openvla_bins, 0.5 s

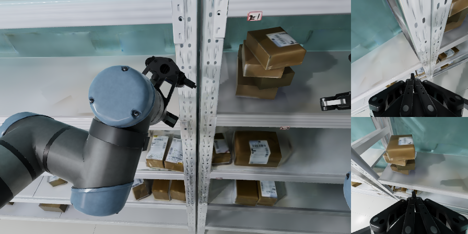R 358 -32 527, -3 3 100, 99 -12 4, 0. L -49 -15 576, 6 4 100, 87 49 -7, 0. Camera 514, -6 -69 -73

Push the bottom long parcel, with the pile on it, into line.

127 127 134 134 124 125 0 151 128 133 132 127 137 0
